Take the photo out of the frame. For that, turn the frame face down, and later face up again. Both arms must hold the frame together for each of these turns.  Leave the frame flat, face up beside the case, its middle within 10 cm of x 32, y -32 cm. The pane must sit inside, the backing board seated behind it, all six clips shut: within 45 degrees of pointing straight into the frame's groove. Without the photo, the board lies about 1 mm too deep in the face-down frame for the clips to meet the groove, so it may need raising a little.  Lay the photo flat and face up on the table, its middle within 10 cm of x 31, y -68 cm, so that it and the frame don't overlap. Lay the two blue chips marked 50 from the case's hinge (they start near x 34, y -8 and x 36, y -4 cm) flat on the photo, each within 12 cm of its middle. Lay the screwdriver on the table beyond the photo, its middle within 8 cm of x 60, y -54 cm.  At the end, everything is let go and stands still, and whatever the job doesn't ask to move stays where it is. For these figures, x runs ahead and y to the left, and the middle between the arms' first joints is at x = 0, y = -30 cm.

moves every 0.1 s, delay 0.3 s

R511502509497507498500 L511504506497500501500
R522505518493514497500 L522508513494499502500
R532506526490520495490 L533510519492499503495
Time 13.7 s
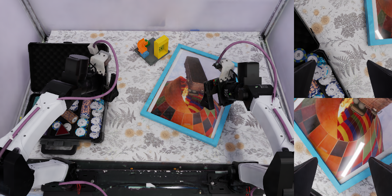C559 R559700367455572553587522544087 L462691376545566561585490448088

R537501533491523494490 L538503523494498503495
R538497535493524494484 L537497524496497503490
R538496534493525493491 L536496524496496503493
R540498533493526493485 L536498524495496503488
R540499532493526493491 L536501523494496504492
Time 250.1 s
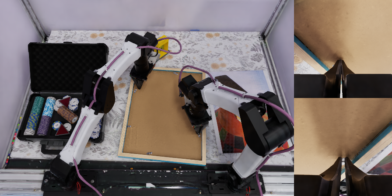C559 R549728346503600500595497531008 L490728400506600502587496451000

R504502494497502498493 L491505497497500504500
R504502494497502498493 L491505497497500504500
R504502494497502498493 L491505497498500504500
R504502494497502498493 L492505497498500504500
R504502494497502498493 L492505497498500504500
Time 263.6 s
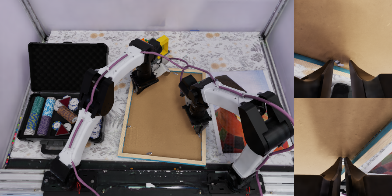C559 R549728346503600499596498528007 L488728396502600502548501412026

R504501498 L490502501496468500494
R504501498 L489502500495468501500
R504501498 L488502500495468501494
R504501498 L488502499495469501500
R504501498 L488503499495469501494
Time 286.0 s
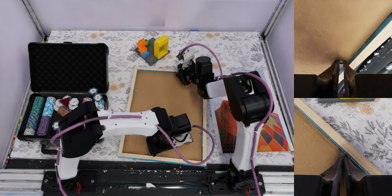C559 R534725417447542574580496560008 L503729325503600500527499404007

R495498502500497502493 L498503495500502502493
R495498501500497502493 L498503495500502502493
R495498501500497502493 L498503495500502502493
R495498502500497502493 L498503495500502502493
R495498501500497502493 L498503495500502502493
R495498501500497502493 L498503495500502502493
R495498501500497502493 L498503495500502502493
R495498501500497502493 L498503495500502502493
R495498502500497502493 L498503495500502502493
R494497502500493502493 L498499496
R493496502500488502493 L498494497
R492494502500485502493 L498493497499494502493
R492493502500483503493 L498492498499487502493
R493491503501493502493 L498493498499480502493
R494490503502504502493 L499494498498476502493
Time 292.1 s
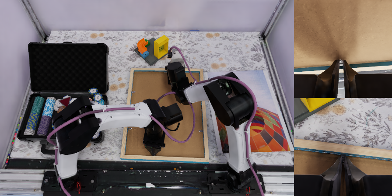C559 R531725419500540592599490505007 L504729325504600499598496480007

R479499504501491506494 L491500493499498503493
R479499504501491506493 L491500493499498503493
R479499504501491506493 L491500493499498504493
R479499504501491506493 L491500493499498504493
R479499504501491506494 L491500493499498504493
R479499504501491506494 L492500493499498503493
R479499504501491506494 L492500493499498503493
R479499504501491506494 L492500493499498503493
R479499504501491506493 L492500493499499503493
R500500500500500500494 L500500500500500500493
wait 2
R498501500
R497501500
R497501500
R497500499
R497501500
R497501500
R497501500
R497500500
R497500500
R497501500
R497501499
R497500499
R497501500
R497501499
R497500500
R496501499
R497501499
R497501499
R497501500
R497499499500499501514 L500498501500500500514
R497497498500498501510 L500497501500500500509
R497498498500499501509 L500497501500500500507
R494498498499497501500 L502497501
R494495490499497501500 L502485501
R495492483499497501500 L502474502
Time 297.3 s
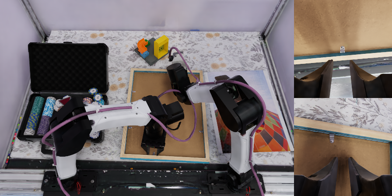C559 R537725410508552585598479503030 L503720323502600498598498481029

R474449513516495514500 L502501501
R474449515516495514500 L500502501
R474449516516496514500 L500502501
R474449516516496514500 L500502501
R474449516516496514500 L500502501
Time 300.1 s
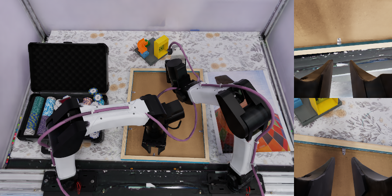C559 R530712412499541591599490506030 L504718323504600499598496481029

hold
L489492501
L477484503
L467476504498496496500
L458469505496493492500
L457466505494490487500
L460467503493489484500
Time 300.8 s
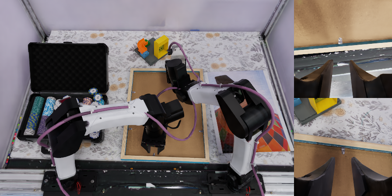C559 R530713412499541591599490505030 L501716324504600499598496482029

L464471503492490482500
L466474504493490481500
R490501493498500502500 L470474507495491480500
R479500485496501503500 L472475509497492480500
R468499477493502504500 L474474510499493479500
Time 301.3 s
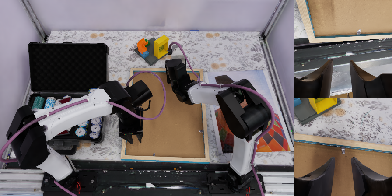C559 R530713412499541591599490505030 L485704330522598498598478502029

R460497472493503504500 L474475511500494479500
R461498471492505504505 L474475510503494479500
R466503469492506503505 L476475510505495479500
R470508469492507502507 L477474510507495479500
R471513469492507500500 L478473512509496479500
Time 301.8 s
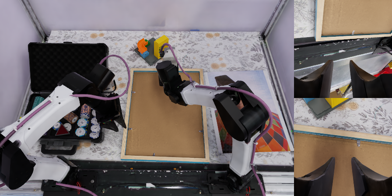C559 R518711406498546589600493506032 L473694339543590505588457520029

R471517469492508499505 L478474513511496480505
R471518469493508498500 L479473513513496481505
R472517468495507498500 L480472513515497482500
R473515468496507497500 L480471514517497483500
R473514469498507497505 L480470516520496484500
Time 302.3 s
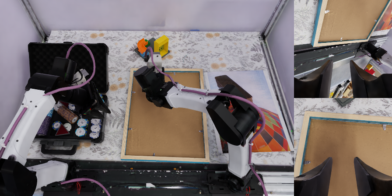C559 R502711395499551586600497502041 L460685348557579523573439529033

R472513471499507496505 L480467519522496486500
R485513479499506496500 L490473513519500489500
R489514481500506495500 L492473514520501491500
R493513483500506495500 L492474515520501493500
R489512484501505496500 L489472517521499494500
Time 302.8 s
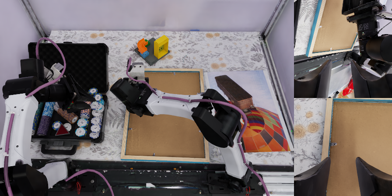C559 R487713385501553585600498500045 L449678355562566542559425529033

R492511485501503496500 L492476513519500495500
R495512486501503496500 L499480508516503497500
R497511490501503496500 L504483504513504497500
R496511492501503496500 L505486503511505498500
R496511491500502496500 L504487503510504498500
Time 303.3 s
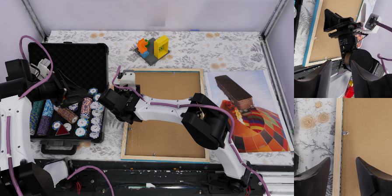C559 R482715380504552585600497497045 L445674359563558552554419524033

R497511491500502496500 L504488502510504498500
R498510491500502496500 L504490502509504499500
R498510492501502496500 L503493501506503499500
R498511492501502496500 L501498501503501499500
R501510493501502496500
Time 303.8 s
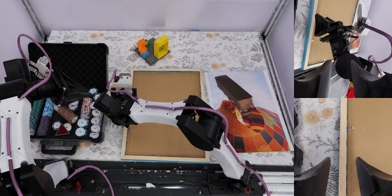C559 R478716378505552585600497496045 L446671360565553555553417516033

R503509495500502496500 L499503500
R505507497500501496500 L500504499
R505507497500501496500 L500504499
R505507498500501496500 L500503499
R505507498500501496500
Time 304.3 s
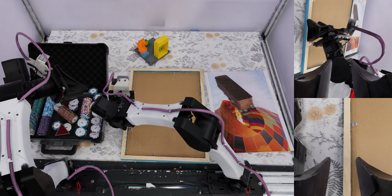C559 R477717376506552586600497495045 L446669360566550556553416512033

R504507498500501496500
R503505498500501497500
R501502498
hold
R499497500
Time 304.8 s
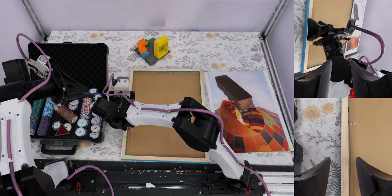C559 R478719376508552585600494494045 L446670360566550556553416513033

hold
hold
hold
R501506501
R502513501
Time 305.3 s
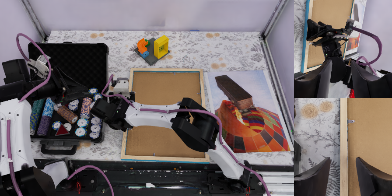C559 R478719375509551585600493494045 L446670360566550556553416513033

R502519501
R503524501
R504523500
R504522500
R503519501
R502518501
R503519501500500500487
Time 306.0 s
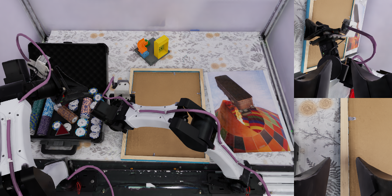C559 R478723375509551585600494494045 L446670360566550556553416513033

R504520500500500499487
R504517500500500499491
R504514500500500499467
R504511500500500499467
R504510500500500500480
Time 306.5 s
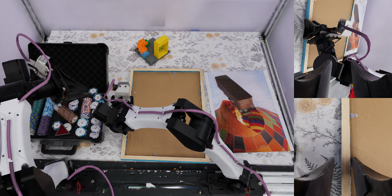C559 R477726376508551586600494494033 L446670360566550556553416513033

R503510499499499500486
R503510499499499500486
R503510499499499500486
R503508499
R503505498497499499490
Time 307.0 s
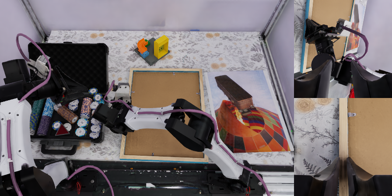C559 R478727376509549587600494493015 L446670360566550556553416513033

R502506497496499499490
R502506497496499499490
R502506497496499499490
R502506497496499499490
R502506497496499499490
R502506497496499499490
R502506497496499499490
R502506497496499499490
R502505497496499499490
R502505497497499499490
R502504498497499499490
R502504498497499499490
R502504498497499499490
R501504498497499499490
R502504498
R502504498
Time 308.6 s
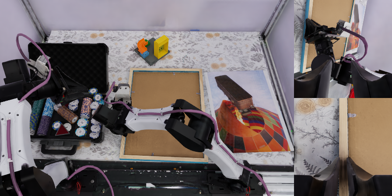C559 R478727376509548587600495493015 L446670360566551556553416514033

R502504498
R502504498
R502504498
R501504498
R502490499500499506490
R503477500501500514490
R506464500502500518490
R505451503503501520490
R503440506506502523490 L512494502500499503500
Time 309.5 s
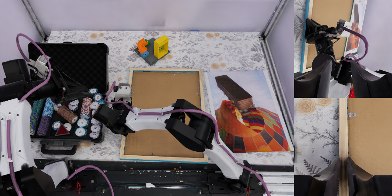C559 R478727375507550586600497494015 L446670360566551556553416514033

R502431509508503525490 L524488505500497505500
R503424510510504526490 L535482508503495506500
R503418513512505528490 L536475513507491505500
R498427515513506524490 L519477517508489503500
R500427515514506524490 L517475522510486499500
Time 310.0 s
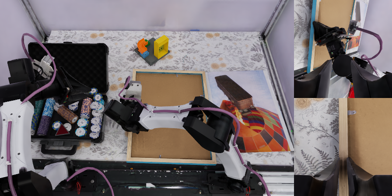C559 R484720371497558582599510496015 L453670358566555552556418515033

R503426515514506525490 L520474524511485497500
R509420514514506528490 L531471523514486493500
R505424516514507526490 L523475519513488493500
R505421517514508527490 L521474522513486490500
R506423516514507527490 L523471524514485485500
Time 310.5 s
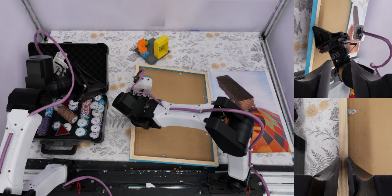C559 R488711371490558581597522496015 L463665359561553559557419515033

R512421514514507529490 L533467523516486481500
R509426514514507526490 L524469519514489483500
R511425515514508527490 L521464521514488479500
R513427514514508527490 L521460522514488476500
R519425513514508529490 L527463518514490472500
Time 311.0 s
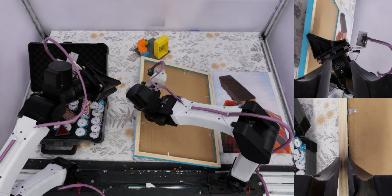C559 R495697371482555582592540494015 L477663361561540568545412512033

R515430514514508527490 L521466514512493477500
R516429514514508527490 L520465515512492475500
R517431513514507527490 L521467515511493473500
R523428511514507530490 L528472512510495470500
R529426511514508531490 L527478510509496468500
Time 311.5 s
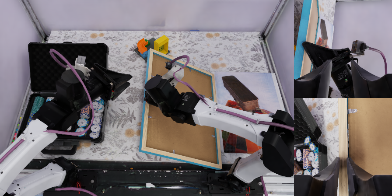C559 R502687371476551583585553492015 L484659365561523576525403509033

R532428511513508531490 L524476509509496466500
R532432510513507530490 L520474507509496464500
R532435509512506530490 L518473505508497462500
R534438508512506529490 L515473503508498461500
R534442507512506528490 L512473500507499461500
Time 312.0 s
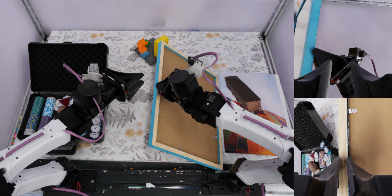C559 R514676371468543584571570491015 L496663367563506577499400509033

R523450507511505523490 L505469499508499468500
R512458507511505518490 L506470497508499473500
R502464507510504513490 L507472496508499477500
R500466508510505512490 L509480495507499481500
R500466508510505511490 L509488496505499486500
